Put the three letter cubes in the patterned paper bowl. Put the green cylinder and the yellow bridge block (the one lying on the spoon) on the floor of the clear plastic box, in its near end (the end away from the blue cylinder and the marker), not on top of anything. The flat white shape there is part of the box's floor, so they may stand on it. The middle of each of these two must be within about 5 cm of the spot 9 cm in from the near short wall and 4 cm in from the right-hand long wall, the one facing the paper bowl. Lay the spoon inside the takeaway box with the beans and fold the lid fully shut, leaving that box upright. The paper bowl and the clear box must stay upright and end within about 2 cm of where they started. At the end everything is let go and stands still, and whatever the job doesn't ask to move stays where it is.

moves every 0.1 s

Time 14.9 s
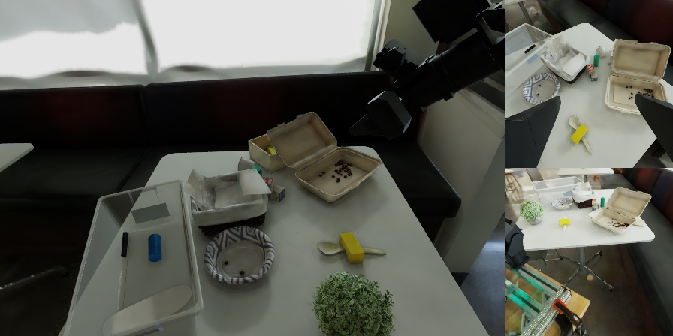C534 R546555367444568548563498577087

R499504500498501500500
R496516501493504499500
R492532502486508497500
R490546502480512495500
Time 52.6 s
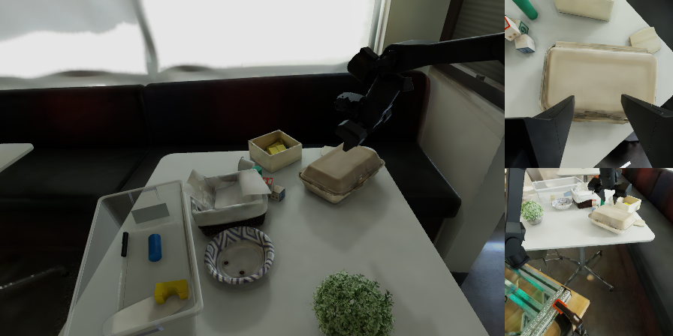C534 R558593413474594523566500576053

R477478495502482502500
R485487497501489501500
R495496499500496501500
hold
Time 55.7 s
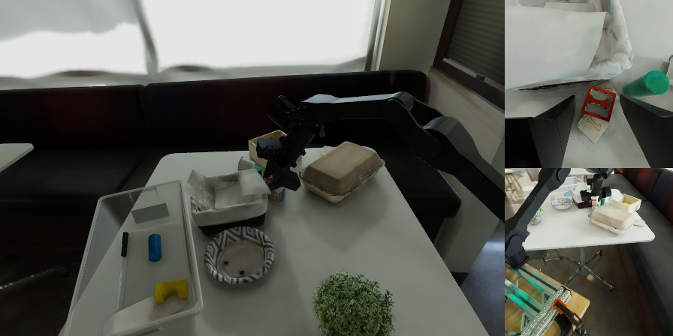C534 R502616404447585499489494599051

R498503500
R498502500
R498503500
R499502500499500500495
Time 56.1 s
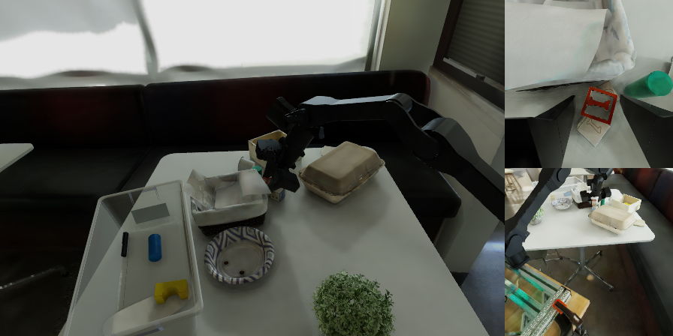C534 R501617404447585499489495599049

R499501500500500500495
R500499500500499500495
R500500500500499500495
R500499500500500500495
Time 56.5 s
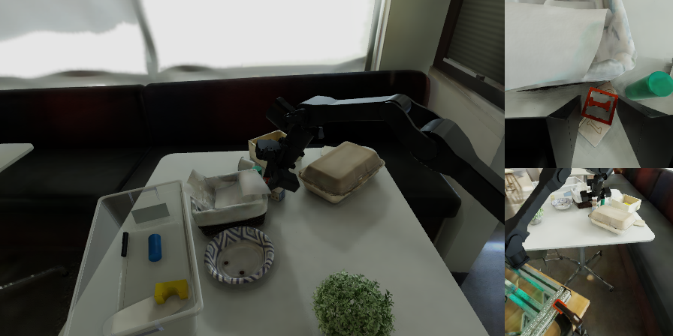C534 R501617404447585498489495599038

R499500499500500500495
R500500500500500500495
R500499500500500500495
R500499500500500501495
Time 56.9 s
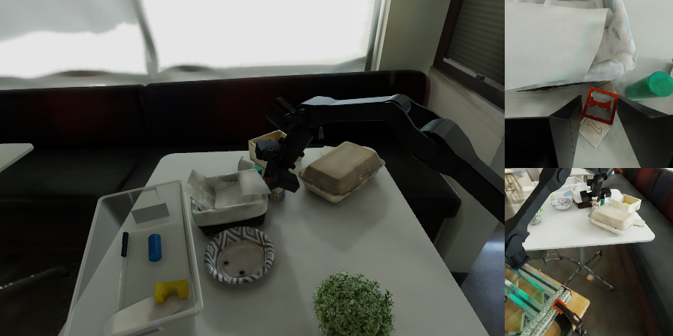C534 R501617404447585498489495599035

R500500500500500500495
R500501500500500500495
R503495500500500500507
R505490500
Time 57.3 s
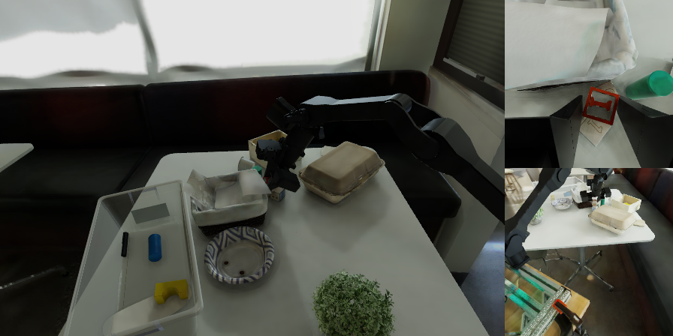C534 R501617404447585498489495599035

R508480500501505497500
R510474499501510494500
R507468487499512495500
R503465477497510498500
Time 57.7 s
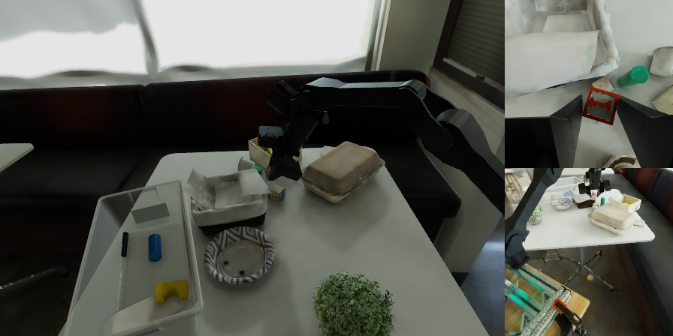C534 R505605402452588504500495600035

R497467468497510499500
R495468467499511498500
R494469466500512499500
R494470465500511499500
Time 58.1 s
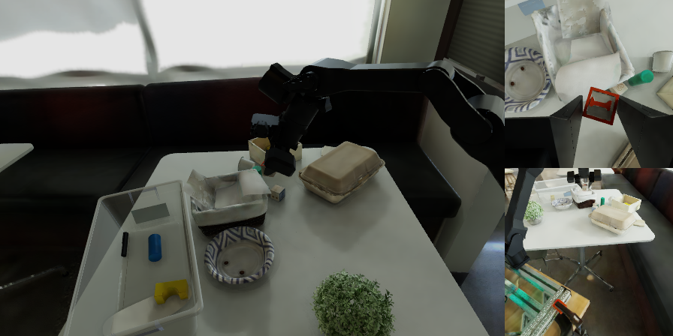C534 R502592388455589511515496599035

R494475469500512500500
R495479474500512500500
R498488486500507500500
R500496497
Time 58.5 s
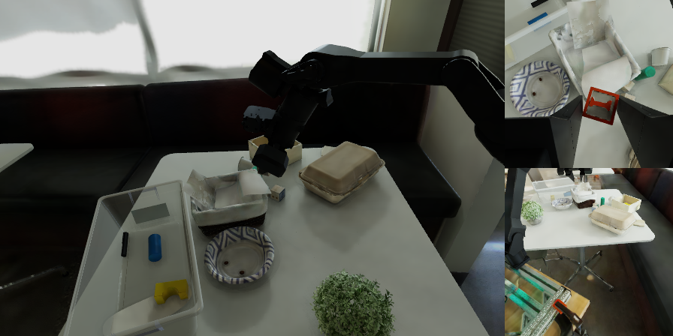C534 R500585380458589517527495596035

hold
hold
hold
hold
R496504497500502500500
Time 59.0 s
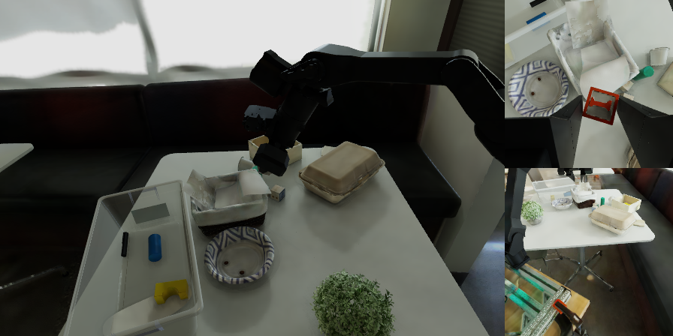C534 R500585380458589517527495596035

R486514490500504501500
R474529479500508501500
R466540470500511502500
R465545462501513503500
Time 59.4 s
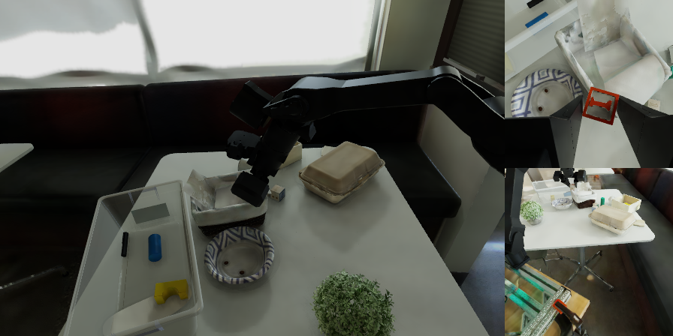C534 R490597370458588523538494592035

R468545458501513504500
R474541458501512505500
R482532465500510505500
R490520478500506503500
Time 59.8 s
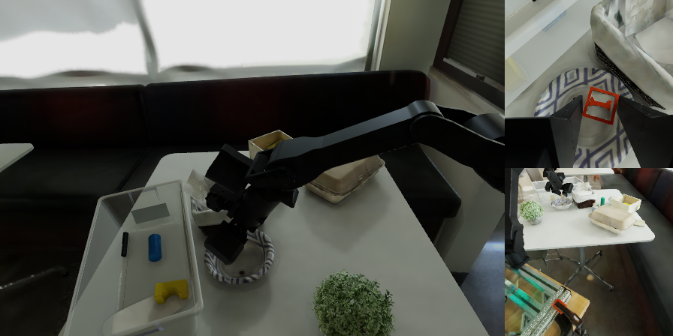C534 R481612355457585531552495585035

R496507492500503502500
hold
hold
hold
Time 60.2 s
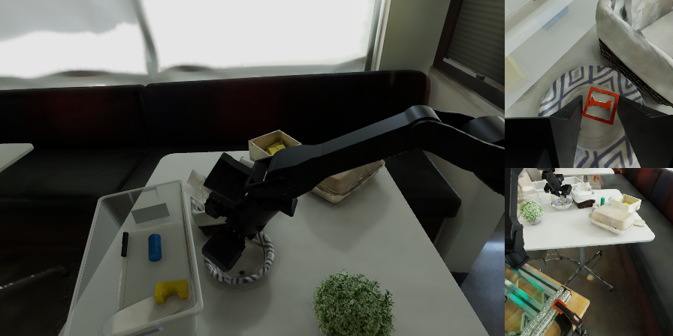C534 R480613354457584532553495585035

hold
R500506501
R500512501
R500511500
R499511501
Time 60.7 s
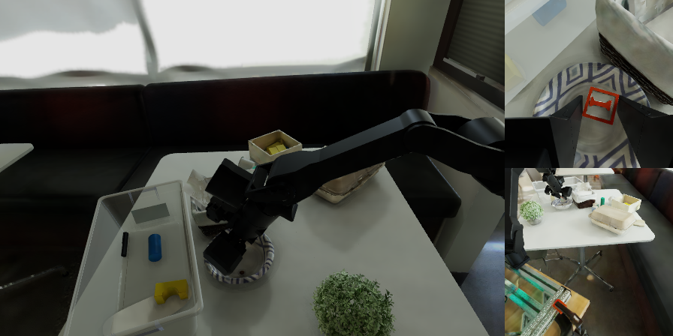C534 R480616354457584532553495585035

R498513501
R499511501
R499511501
R499513501
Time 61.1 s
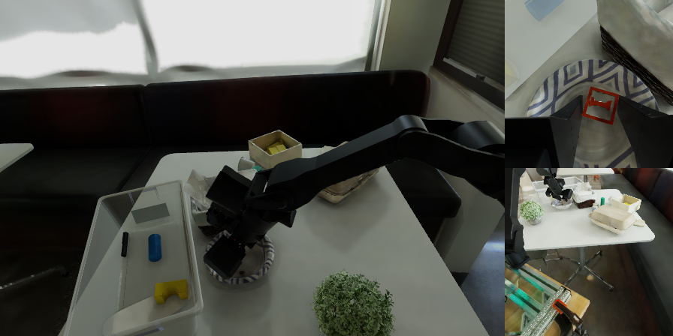C534 R480620355457584532553495584035

R500511500
R499507500
R499505501
R499504500
